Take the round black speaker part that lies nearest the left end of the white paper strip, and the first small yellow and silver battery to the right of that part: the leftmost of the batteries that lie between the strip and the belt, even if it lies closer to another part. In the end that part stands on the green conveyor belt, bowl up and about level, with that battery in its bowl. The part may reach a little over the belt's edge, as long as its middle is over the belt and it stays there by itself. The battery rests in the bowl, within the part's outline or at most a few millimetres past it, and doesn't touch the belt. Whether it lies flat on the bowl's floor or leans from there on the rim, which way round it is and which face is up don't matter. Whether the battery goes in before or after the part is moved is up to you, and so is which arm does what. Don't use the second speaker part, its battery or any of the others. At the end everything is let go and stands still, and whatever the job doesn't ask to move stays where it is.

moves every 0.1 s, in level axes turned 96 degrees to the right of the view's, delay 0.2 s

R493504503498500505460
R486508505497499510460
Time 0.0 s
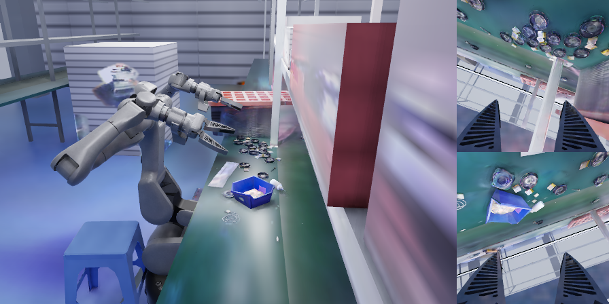C530 R573532343498537593406467511119e631545224 L437527341500538592406533487118e385531207

R472516509493498520460e502490499
R462521513490498527461e503487503
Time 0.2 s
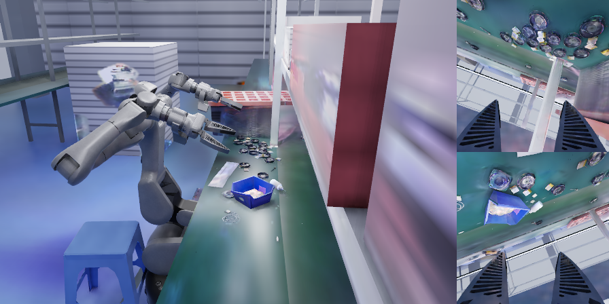C530 R571533344496538592408463511087e631545224 L437527341500538592406533487118e385531207

R459526514487500529470
R459524513487500528493
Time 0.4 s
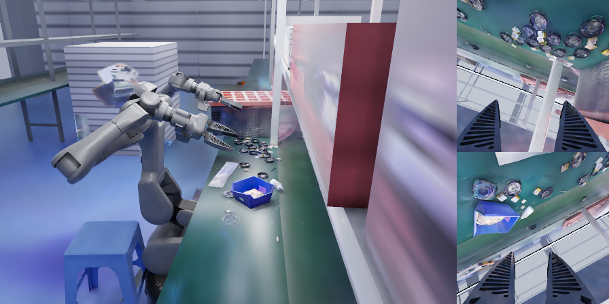C530 R564536346488541590415449512055e632544225 L437527341500538592406533487118e385531207

R458522513486501527500
R459521513486502526500
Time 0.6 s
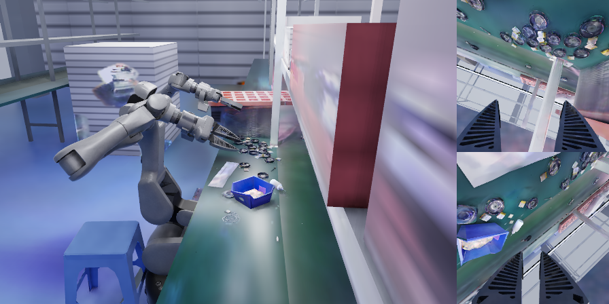C530 R553542349477547585430431519035e633541229 L437527341500538592406533487118e385531207

R459521512485502524500
R460521511484503524500
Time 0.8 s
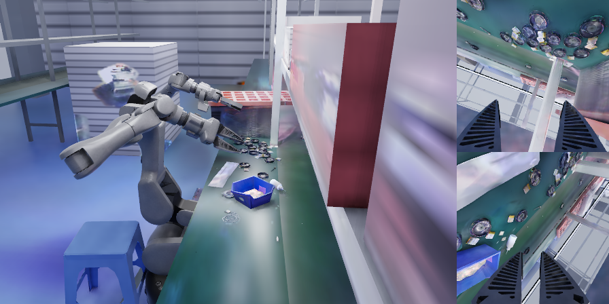C530 R545547352468550581445421527035e634539235 L437527341500538592406533487118e385531207

R461519511482504521500
R462519510481505519500
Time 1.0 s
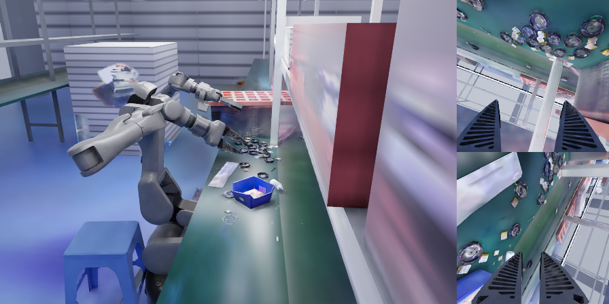C530 R536551354461553575460416538035e634536242 L437527341500538592406533487118e385531207

R467518506482502517500
R483511503489500508500
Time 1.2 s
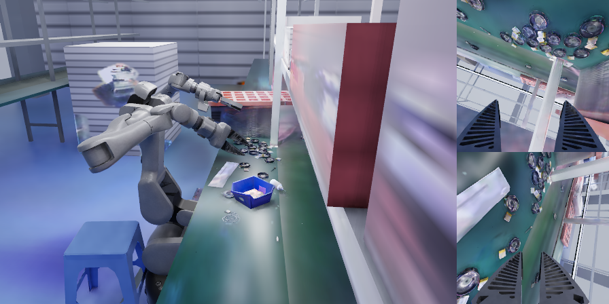C530 R530554355456556570470417548035e634533248 L437527341500538592406533487118e385531207

R493500504495502498500e498511541
R485506502489502501500e497501570
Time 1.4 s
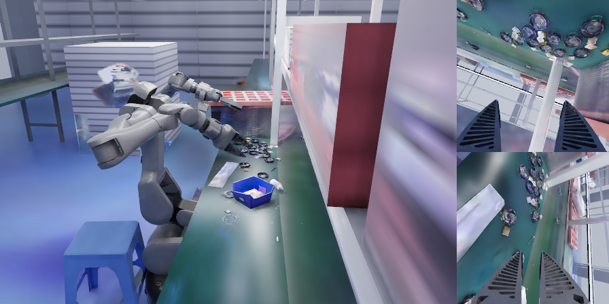C530 R525557355451559564479420557035e633531253 L437527341500538592406533487118e385531207

R484493508490504498500e488508602
R480491510482505494500e466504644
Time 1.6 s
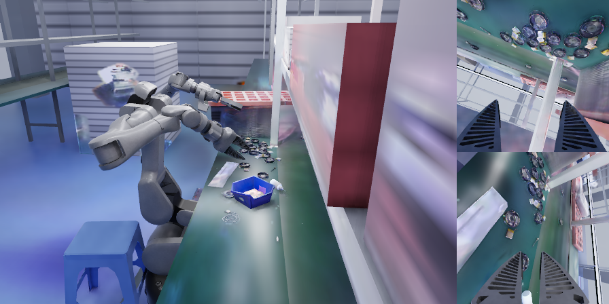C530 R524562354450561561480423561035e633533255 L437527341500538592406533487118e385531207

R472493507473505491500e448487669
R457493501464504484500e425456694
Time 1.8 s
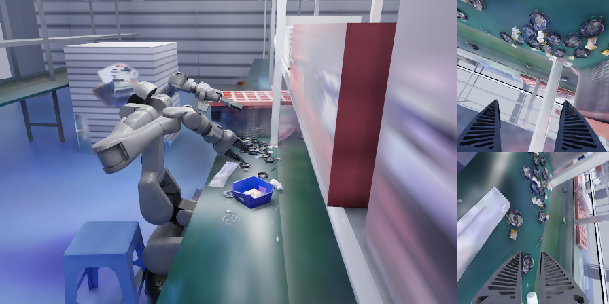C530 R526565355453564561483426565035e633537259 L437527341500538592406533487118e385531207

R440493492455501477500e406414706
R425495482448501468500e379362713
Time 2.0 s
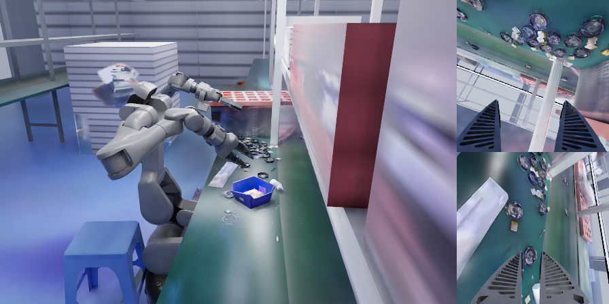C530 R530567358455565561489428569035e632541262 L437527341500538592406533487118e385531207

R416497472441501456500e350314709
R415501461439502444500e324278695
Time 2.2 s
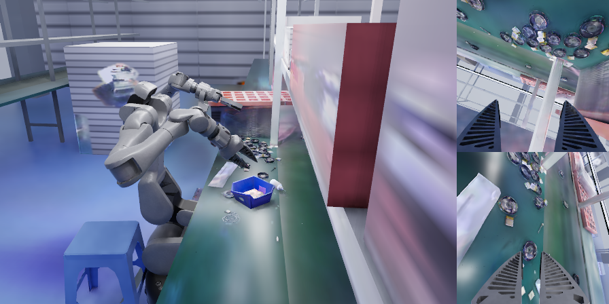C530 R532568362454568558497434575035e630547269 L437527341500538592406533487118e385531207

R423506452438504431500e299247671
R440508450443504425500e299237643
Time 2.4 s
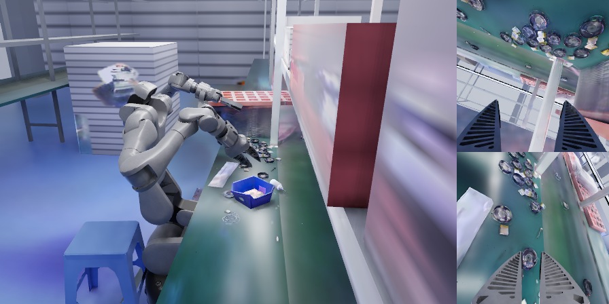C530 R526568364448570549503444583035e625551280 L437527341500538592406533487118e385531207

R462510450450506419500e302234611
R489510458460507418500e318245581
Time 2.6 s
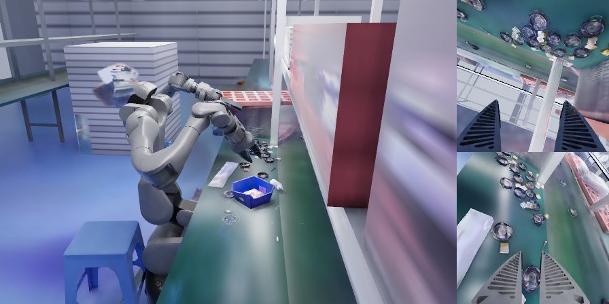C530 R514568363443574536501456590035e618548295 L437527341500538592406533487118e385531207

R518509470470509419500e337265552
R544506487482513424500e359291526
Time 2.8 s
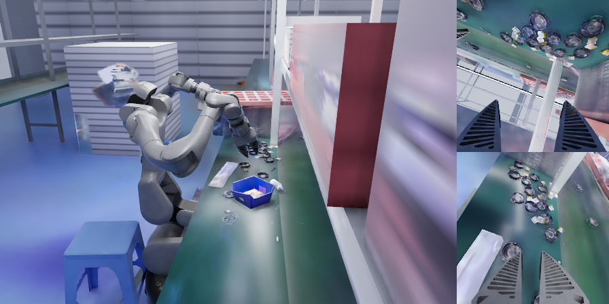C530 R500568357444580519491471595035e608539309 L437527341500538592406533487118e385531207

R562499508493516432500e383325504
R566486525502518446500e412364488
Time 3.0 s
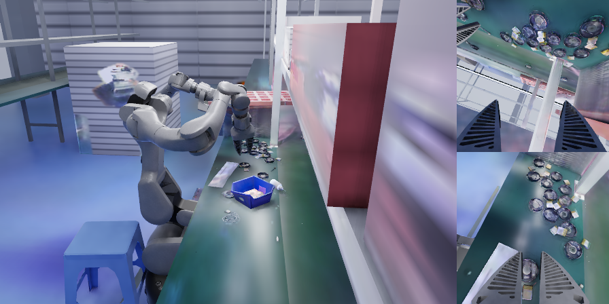C530 R492574345463593497476493597035e593517321 L437527341500538592406533487118e385531207

R552475532508515465500e443408481
R521473523509507486500e473455485
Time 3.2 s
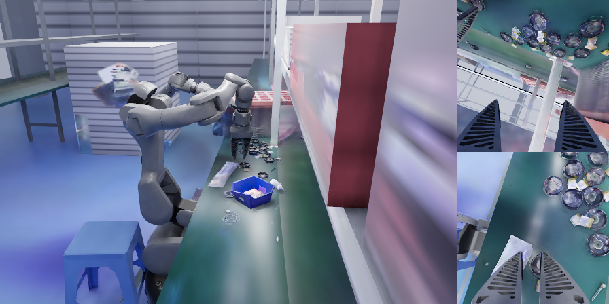C530 R499577344488599494480504598035e582502323 L437527341500538592406533487118e385531207

R502488505504501497500
R500498499
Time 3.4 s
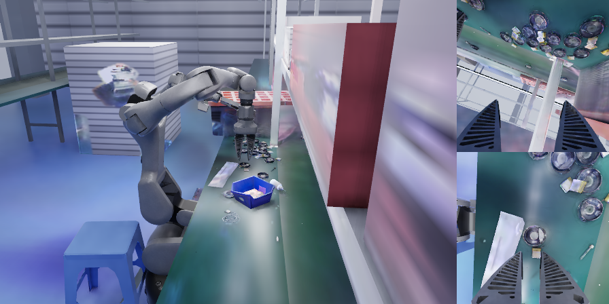C530 R509571352509600501489500599035e572485319 L437527341500538592406533487118e385531207

hold
hold
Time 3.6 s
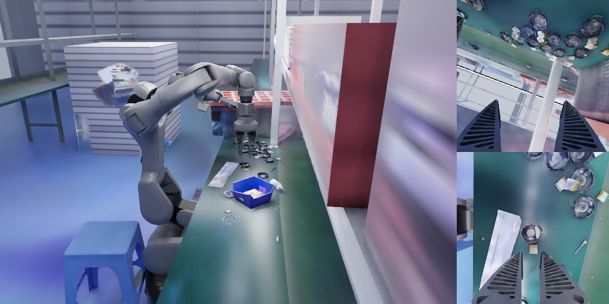C530 R509571352509600502489499599035e571484319 L437527341500538592406533487118e385531207

hold
R502506501
R504511502
R506520502499501500500
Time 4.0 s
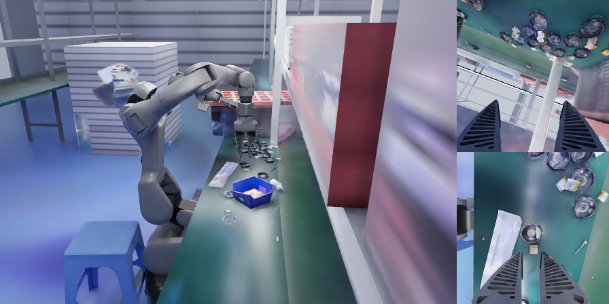C530 R509571352509600502489499599035e571484319 L437527341500538592406533487118e385531207

R508526503e505506502
R506523502e503501500
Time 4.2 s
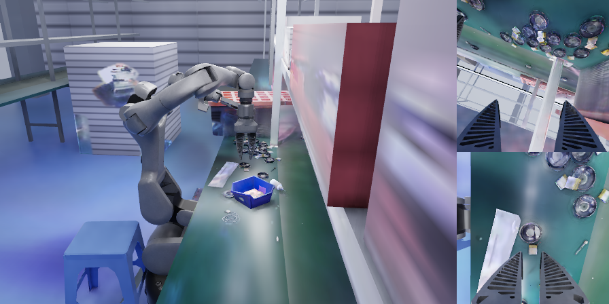C530 R510574353509600502490499599035e572486320 L437527341500538592406533487118e385531207

R501513503
R500509501
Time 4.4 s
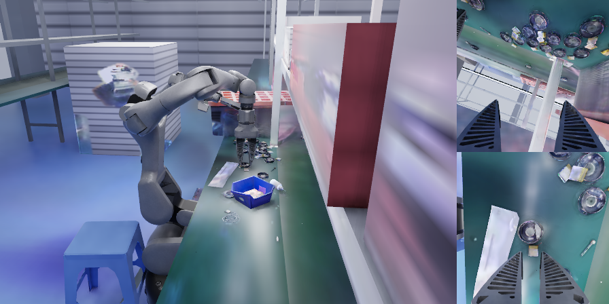C530 R511579352509600501491500600035e572487320 L437527341500538592406533487118e385531207

R501509499
R501507499e498491496
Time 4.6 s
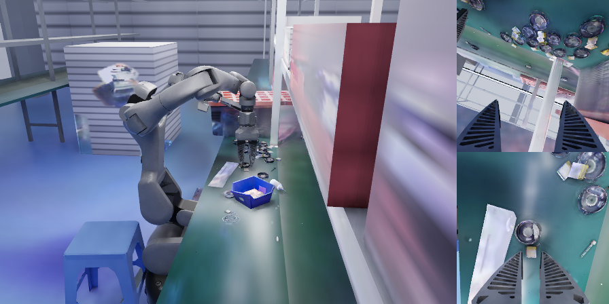C530 R511581353509600502490499600035e573487320 L437527341500538592406533487118e385531207

R500506499e497487494
R497499504
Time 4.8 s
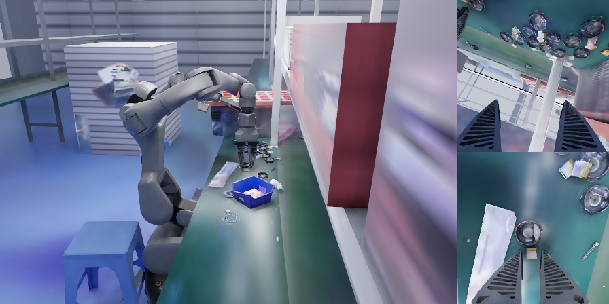C530 R512584352509600500491501600035e572486320 L437527341500538592406533487118e385531207

R499500503
R500501501
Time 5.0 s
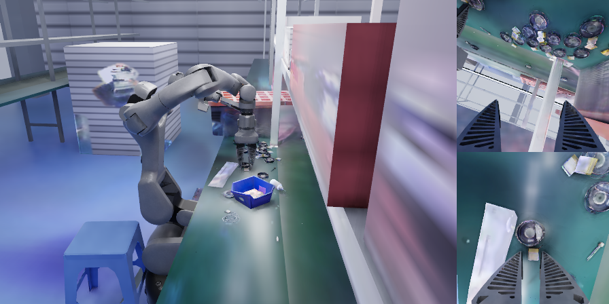C530 R511584353509600501490500600035e572484319 L437527341500538592406533487118e385531207

R499502501e496488494
R499502501e496486493
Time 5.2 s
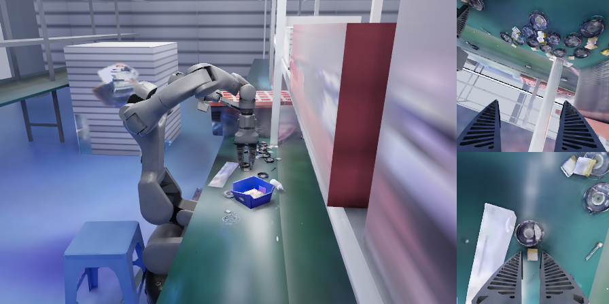C530 R512584353509600501490500600035e572484319 L437527341500538592406533487118e385531207

R497498504
R499499502
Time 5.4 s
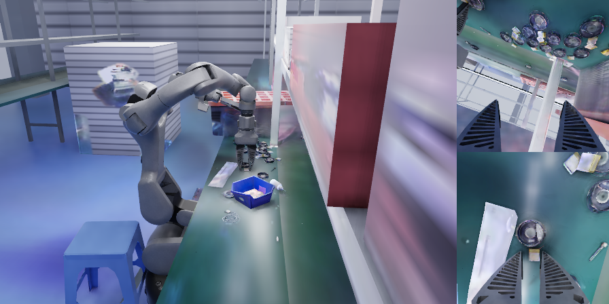C530 R512585352509600500491501600035e571482318 L437527341500538592406533487118e385531207

hold
hold
